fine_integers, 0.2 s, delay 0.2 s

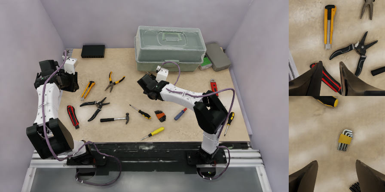R 351 -57 99, 68 -18 -71, -34 -94 -9, 63. L 338 377 185, 62 -17 -77, -26 -96 0, 30. Camera -161 15 972, 48 -1 -88, -1 -100 0
35125,-5653,9926,28074,-5461,11792,6262,33759,37709,18468,28479,-3836,10324,3022

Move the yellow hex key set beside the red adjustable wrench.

36521,-7731,8286,26329,-7546,10608,6374,33731,37696,18463,28479,-3833,10305,2976
